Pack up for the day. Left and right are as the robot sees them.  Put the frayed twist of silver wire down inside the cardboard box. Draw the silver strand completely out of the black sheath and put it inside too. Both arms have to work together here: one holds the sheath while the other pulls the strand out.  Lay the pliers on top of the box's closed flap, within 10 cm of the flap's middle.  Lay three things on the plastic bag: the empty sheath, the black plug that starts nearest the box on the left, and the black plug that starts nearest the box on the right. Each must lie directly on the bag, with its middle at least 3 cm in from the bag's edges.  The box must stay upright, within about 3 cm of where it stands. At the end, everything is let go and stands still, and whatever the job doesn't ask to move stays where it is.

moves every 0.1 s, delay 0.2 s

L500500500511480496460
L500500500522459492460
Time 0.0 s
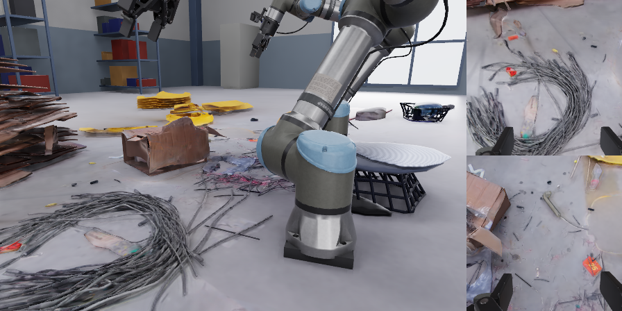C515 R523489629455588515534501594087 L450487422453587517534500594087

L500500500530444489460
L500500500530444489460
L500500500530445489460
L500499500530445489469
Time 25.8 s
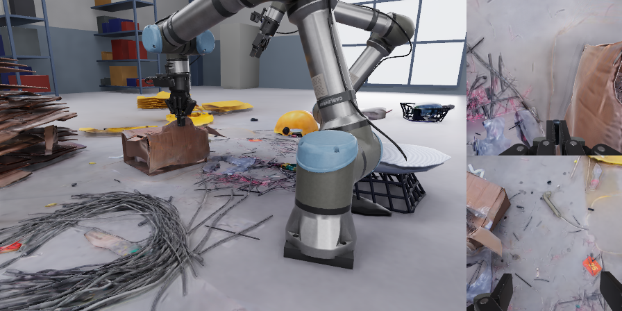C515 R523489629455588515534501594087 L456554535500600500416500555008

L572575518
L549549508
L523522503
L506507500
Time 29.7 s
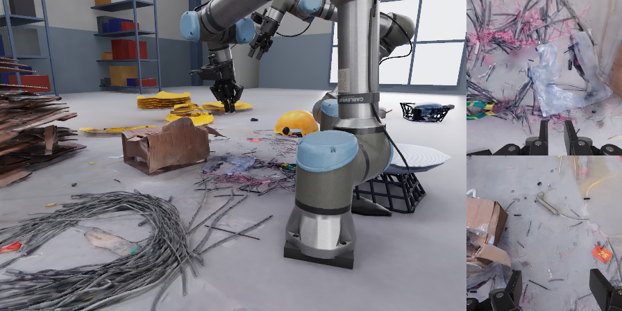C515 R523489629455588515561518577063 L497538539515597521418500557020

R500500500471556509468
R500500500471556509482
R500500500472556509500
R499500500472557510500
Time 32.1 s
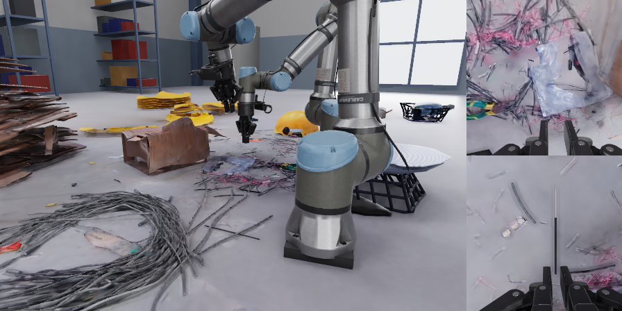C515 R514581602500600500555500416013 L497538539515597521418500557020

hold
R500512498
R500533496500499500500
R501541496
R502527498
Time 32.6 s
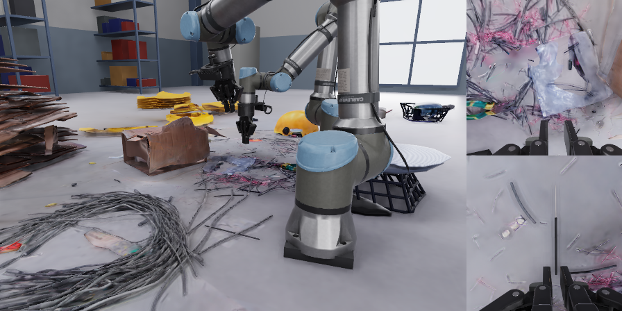C515 R514584602500600500554500416013 L497538539515597521418500557020

R501508499
hold
hold
hold
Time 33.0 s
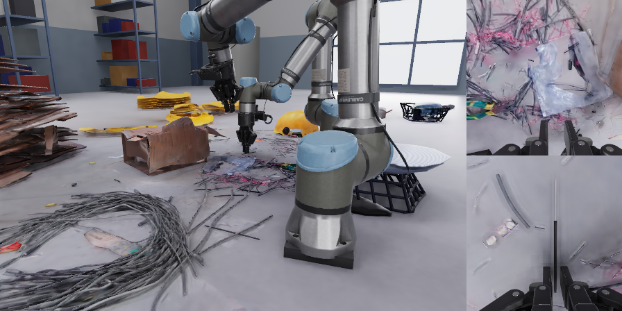C515 R514592601500600500555500416013 L497538539515597521418500557020

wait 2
R500501500
R500502500
R499502500
R500502500
R500502501
hold
R500502500
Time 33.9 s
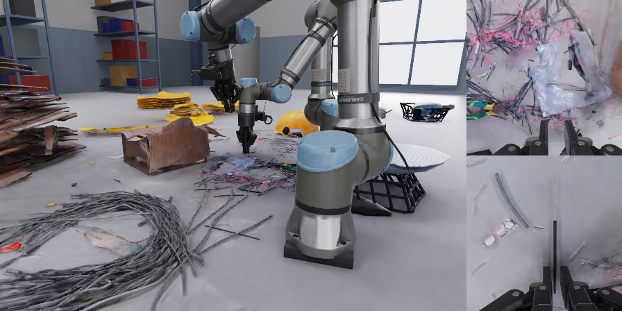C515 R514593601500600500555500416013 L497538539515597521418500557020

hold
hold
hold
R500501501
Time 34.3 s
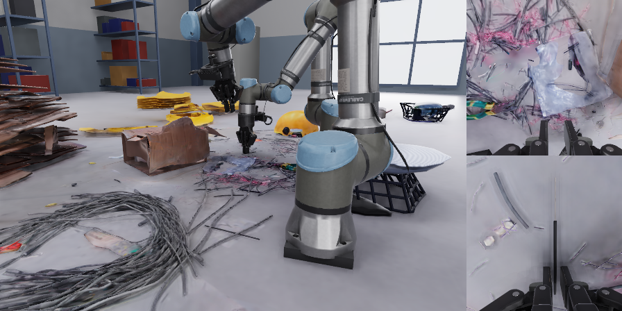C515 R514593601500600500555500417013 L497538539515597521418500557020

hold
hold
hold
R500501500
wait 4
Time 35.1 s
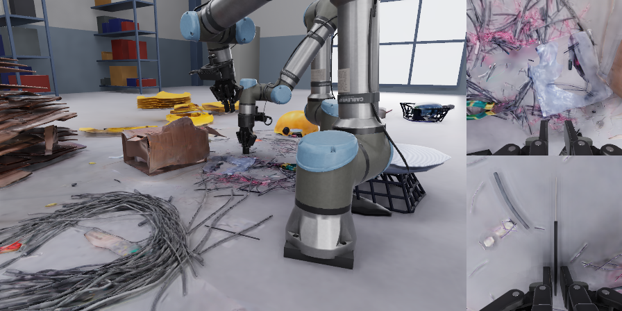C515 R514594601500600500555500416013 L497538539515597521418500557020

R500501500
hold
hold
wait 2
R500499500
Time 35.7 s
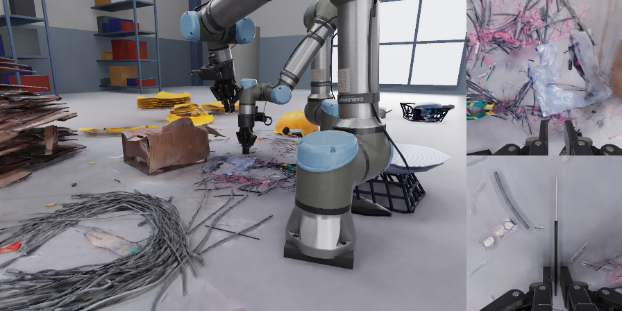C515 R514594601500600500555500417013 L497538539515597521418500557020

R501498500
R501497500
R500498500
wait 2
R499501500
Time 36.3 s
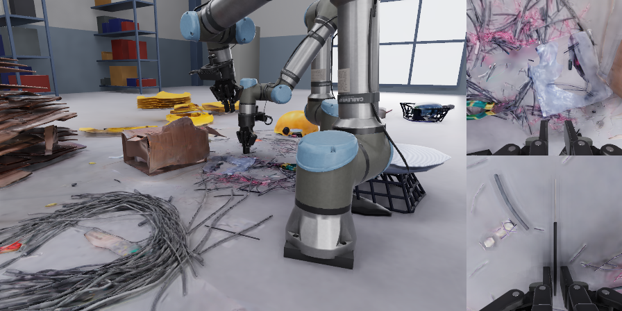C515 R514593601500600500555500417013 L497538539515597521418500557020

R498502500
R499502500
R499500500
hold
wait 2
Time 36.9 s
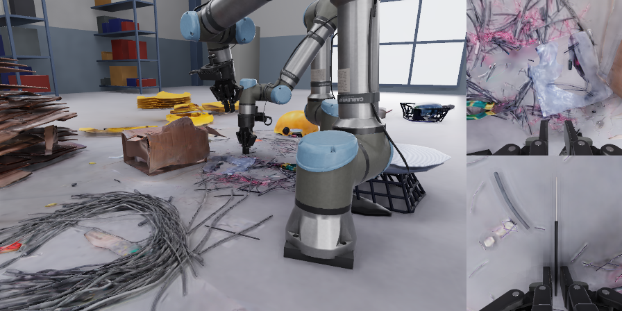C515 R514594601500600500555500417013 L497538539515597521418500557020

R500500500500500500489
R500500500500500500489
R500500500500500500490
hold
hold
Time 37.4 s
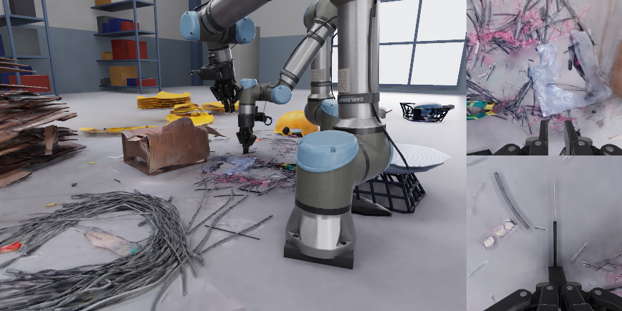C515 R514594601500600500555500417002 L497538539515597521418500557020

hold
R500500500500500500490
hold
R500489500
R500479500
R499464500500492500498
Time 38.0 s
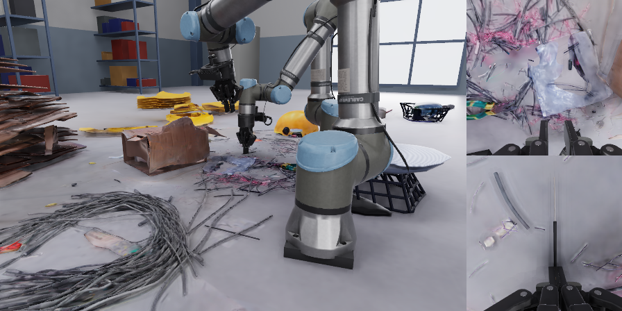C515 R514594601500600500555500417002 L497538539515597521418500557020

R500459500500483500498
R500470499500462500498
R500488499500447500498
R500500500500436500498
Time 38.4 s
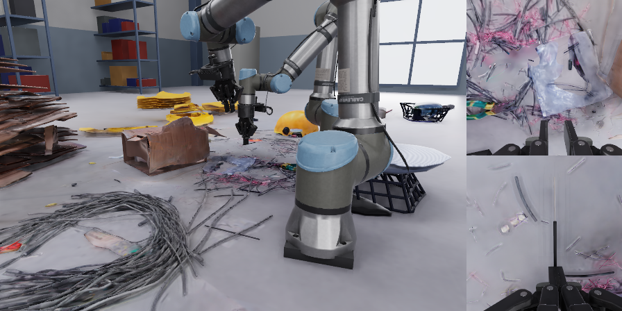C515 R514582601500600500567500426002 L497538539515597521418500557020

R500500500500436500498
R500500500500436500498
R500501499500436500498
R500501500500436500498
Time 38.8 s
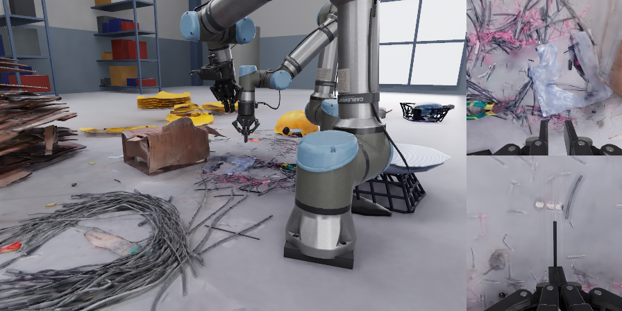C515 R514580601500600500600500493002 L497538539515597521418500557020

R500501500500436500498
R500500500500436500498
R500501500500436500498
R501501499500436500498
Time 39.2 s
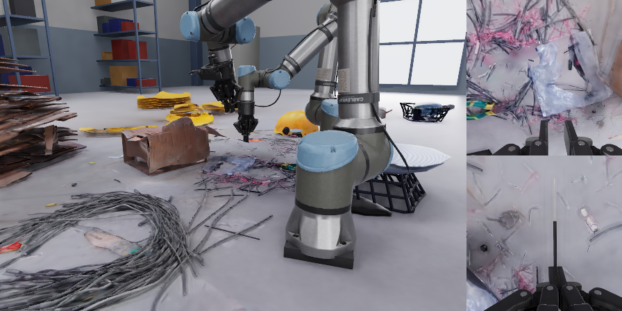C515 R514580601500600500573500569002 L497538539515597521418500557020

R500501500500437500498
R500500500500436500498
R500500500500436500498
R501500499501459500498
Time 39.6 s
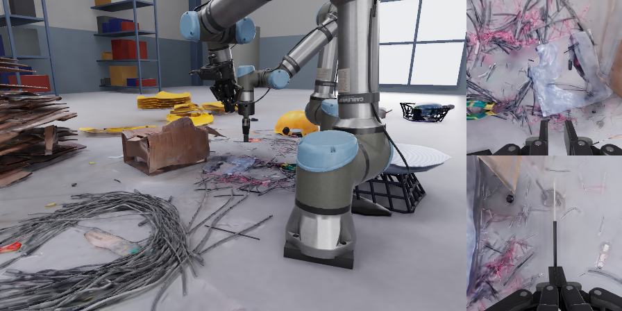C515 R514580601500600499500501600002 L497538539515597521418500557020

R500500499501483500498
hold
hold
hold
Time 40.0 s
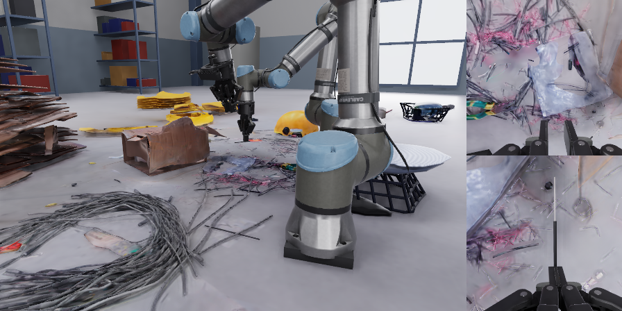C515 R514580601500600500455500590002 L497538539515597521418500557020

R497498490497498502498
R489489465491490509498
R481476433484480519498
R482461409479471526498
R491452403477468527498
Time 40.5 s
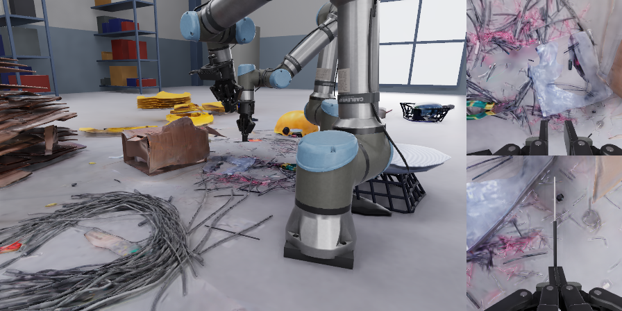C515 R511578594493600493449502586002 L497538539515597521418500557020

R502452415480471524498
R507465442486480517498
R505483473494490508498
R502496493498497502498
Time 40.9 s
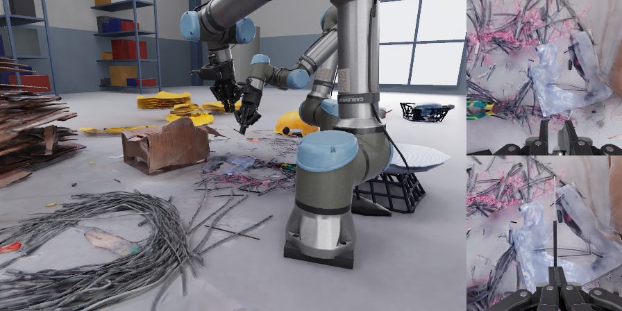C515 R509562562471588461421501561002 L497538539515597521418500557020

hold
hold
hold
hold
